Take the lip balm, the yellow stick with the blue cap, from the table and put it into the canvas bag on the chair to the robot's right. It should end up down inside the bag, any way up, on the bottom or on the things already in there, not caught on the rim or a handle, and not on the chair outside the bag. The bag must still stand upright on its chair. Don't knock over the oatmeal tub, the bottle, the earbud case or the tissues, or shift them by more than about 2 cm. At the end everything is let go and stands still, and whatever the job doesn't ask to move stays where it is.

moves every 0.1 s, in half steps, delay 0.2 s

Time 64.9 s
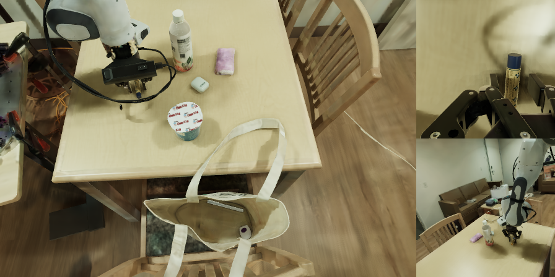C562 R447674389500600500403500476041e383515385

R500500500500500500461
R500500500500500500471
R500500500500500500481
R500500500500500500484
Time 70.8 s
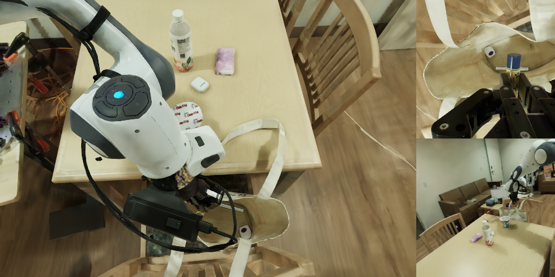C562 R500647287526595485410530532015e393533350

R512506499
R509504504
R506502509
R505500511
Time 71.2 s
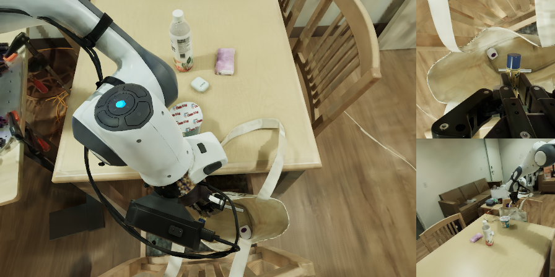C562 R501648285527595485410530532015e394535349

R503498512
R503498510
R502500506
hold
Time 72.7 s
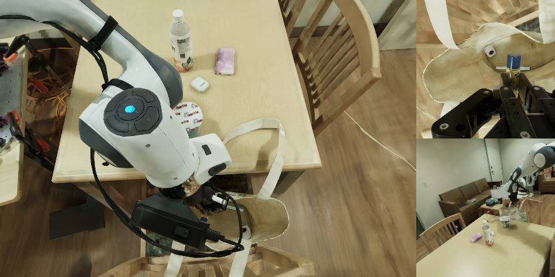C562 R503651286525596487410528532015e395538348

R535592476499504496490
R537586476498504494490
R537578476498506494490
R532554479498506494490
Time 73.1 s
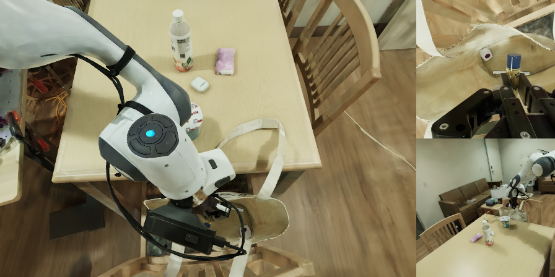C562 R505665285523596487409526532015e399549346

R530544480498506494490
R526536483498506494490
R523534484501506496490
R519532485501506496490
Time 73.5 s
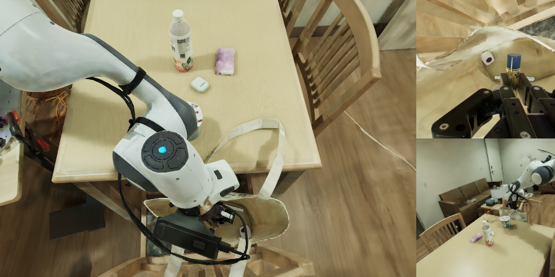C562 R508674283524596487409527532015e401560344

R515528486501506498490
R511518487499506498490
R510514489
R510514489
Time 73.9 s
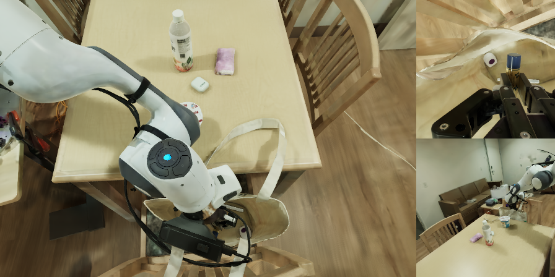C562 R510679282525596487409528532015e401566343

R508516490
R507520488
R505516488
R503510489
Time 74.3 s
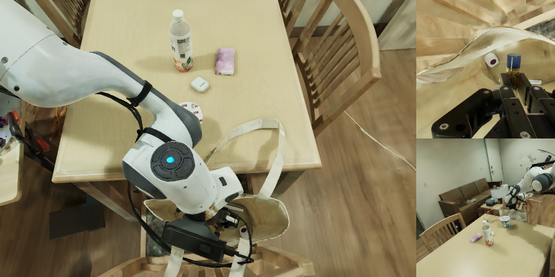C562 R511681282525596487410528532015e401569343

R501506489
R499502490
R499500490
R499500490
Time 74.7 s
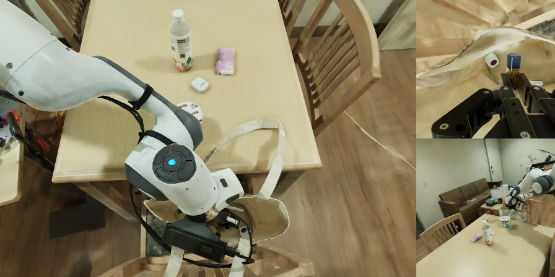C562 R511683282525596487410528532015e401572343

R497500490
R498502494
hold
hold
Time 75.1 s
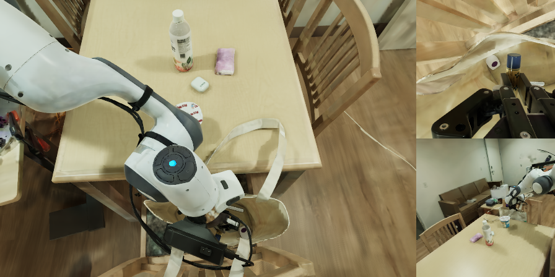C562 R511682281525596486410529534015e401573342

hold
hold
hold
hold
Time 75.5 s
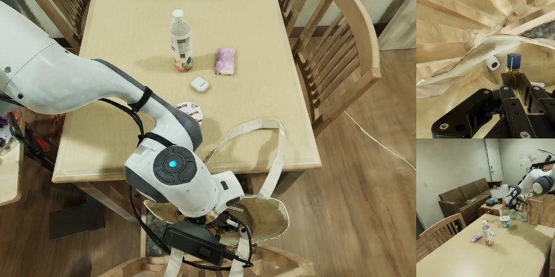C562 R511683281525596486410529534015e401573342

R500498500500500500522
R500498500500500500522
R498498501500500500522
R498500501500500500515
R498500501500500500506
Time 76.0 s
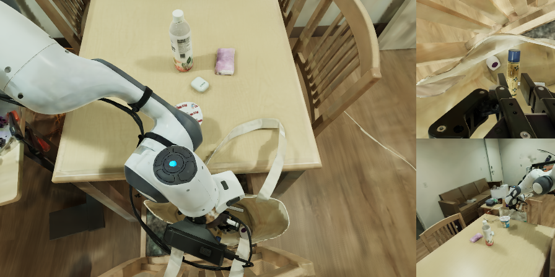C562 R512683281525596486410529534027e401573342

hold
hold
hold
hold
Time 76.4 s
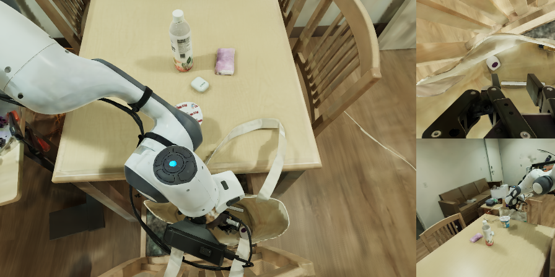C562 R512683281525596486410529534038e401573342

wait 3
R492476502
R485454506
R476418513
R468386519
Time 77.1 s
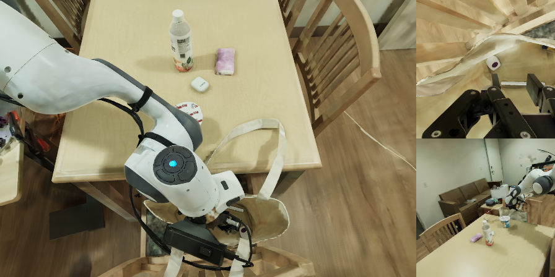C562 R511682281525596486410529534038e401572342

R458362528
R447350535
R440352539501496502540
R436358538501496502540
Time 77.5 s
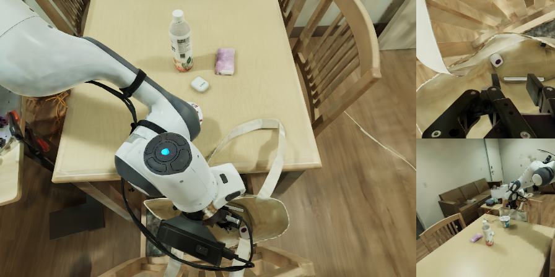C562 R510668281526595485411530535038e400559343

R437380535501496502540
R440398533501496502538
R451436526501496504529
R461466519499496504520
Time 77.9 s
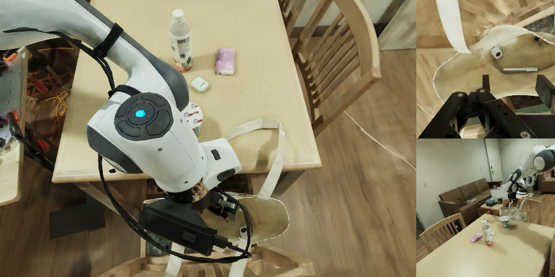C562 R506648284527595486411530536063e395540346

R471488514499496504511
R478496510
R483496507
R488492503
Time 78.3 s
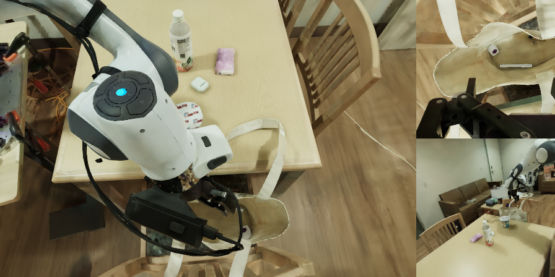C562 R502643286526596486411529536088e392532348

R490490501
R493490498
R496494499
hold
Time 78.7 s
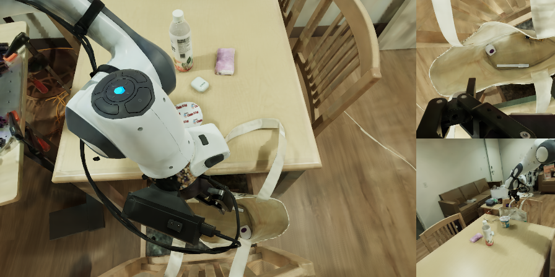C562 R501642287525596486410528534088e392531349

hold
R504502499
R503502497
R505502497
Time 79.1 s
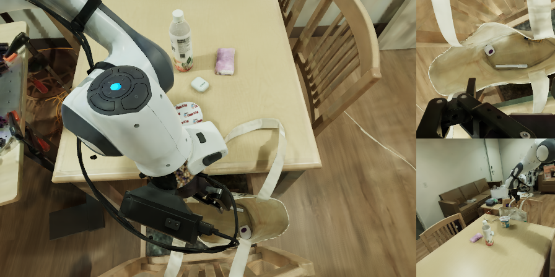C562 R500642287525596486410528534088e391530349

R505502497
R505502497
R505502497
R505502497
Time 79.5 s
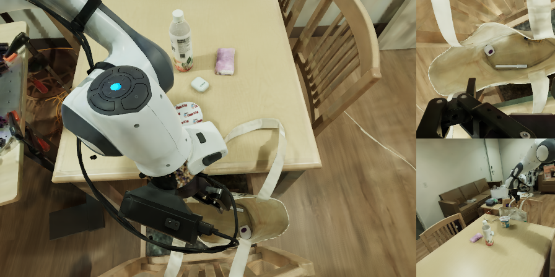C562 R500642287525596486410528534088e391530349

R503502497
R504502499
R504502499
R504502499
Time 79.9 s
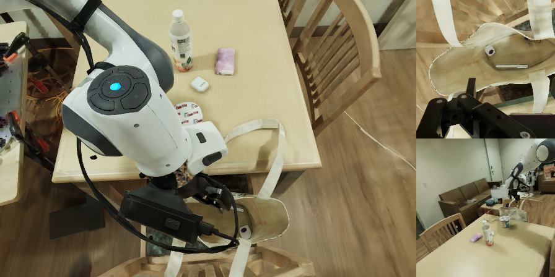C562 R500642287525596486410528534088e391530349

R504502499
R504502499
R504502499
R504502499
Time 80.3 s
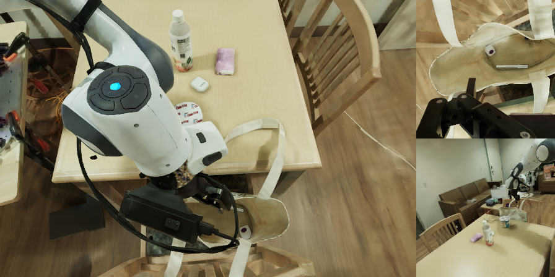C562 R500642287525596486410528534088e391530349

R504502499
done
